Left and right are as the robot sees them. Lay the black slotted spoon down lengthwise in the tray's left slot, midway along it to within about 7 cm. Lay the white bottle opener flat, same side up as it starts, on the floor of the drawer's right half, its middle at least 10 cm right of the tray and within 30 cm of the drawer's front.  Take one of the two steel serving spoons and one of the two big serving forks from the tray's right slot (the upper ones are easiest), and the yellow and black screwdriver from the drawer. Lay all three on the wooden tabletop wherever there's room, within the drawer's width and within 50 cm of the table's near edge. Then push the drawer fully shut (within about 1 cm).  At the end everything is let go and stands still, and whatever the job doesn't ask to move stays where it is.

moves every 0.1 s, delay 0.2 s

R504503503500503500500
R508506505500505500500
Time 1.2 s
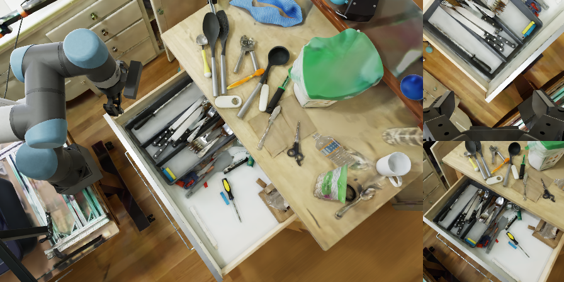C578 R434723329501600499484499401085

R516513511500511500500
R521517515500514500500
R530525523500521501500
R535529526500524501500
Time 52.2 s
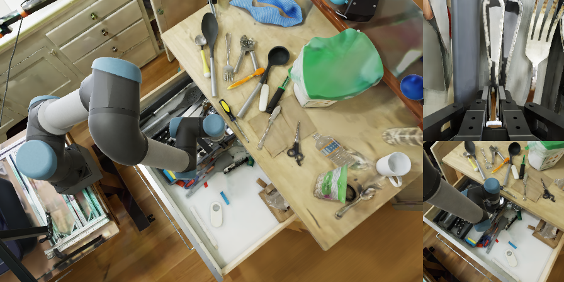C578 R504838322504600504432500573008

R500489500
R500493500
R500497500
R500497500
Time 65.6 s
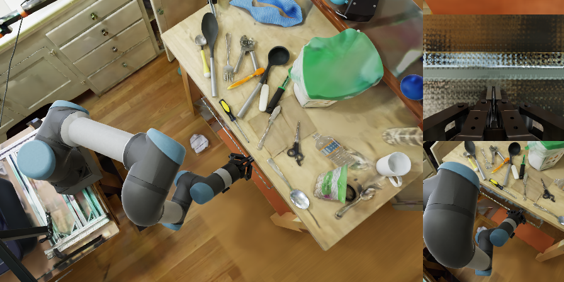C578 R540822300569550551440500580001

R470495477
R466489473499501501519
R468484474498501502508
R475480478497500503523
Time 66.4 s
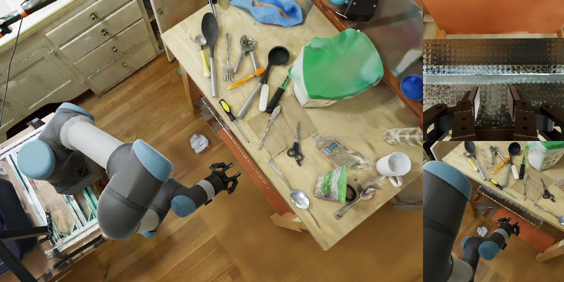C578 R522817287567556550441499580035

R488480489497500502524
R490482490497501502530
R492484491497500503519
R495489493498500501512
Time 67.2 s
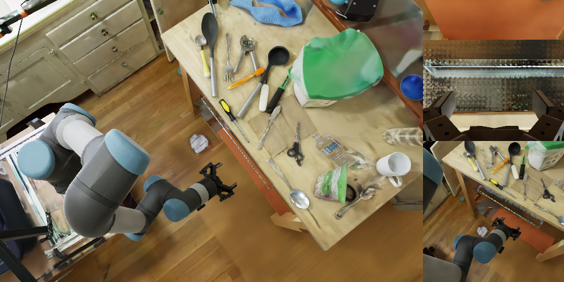C578 R516808282563562547440500580084

R500498498
R500498499
hold
hold
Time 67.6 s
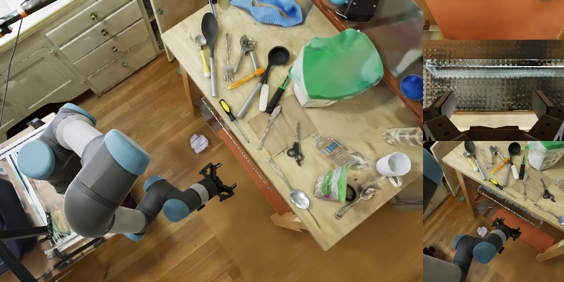C578 R516808282563562547440500580084

hold
hold
hold
hold
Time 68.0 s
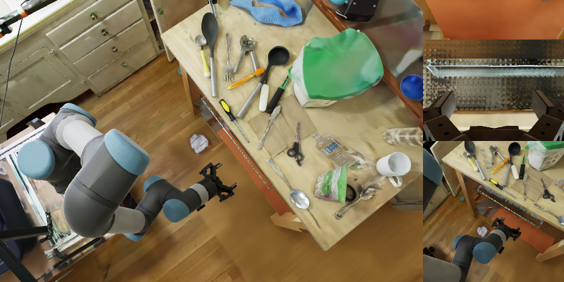C578 R516807282563562547441500580084

hold
hold
hold
hold
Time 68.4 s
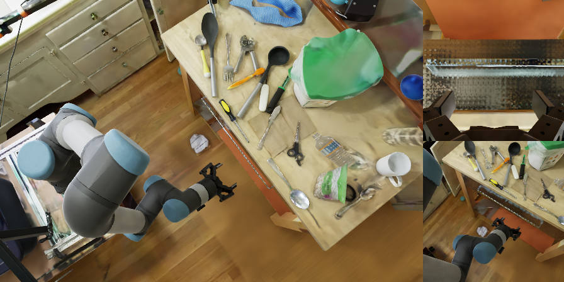C578 R516807282563562547441500580084

done
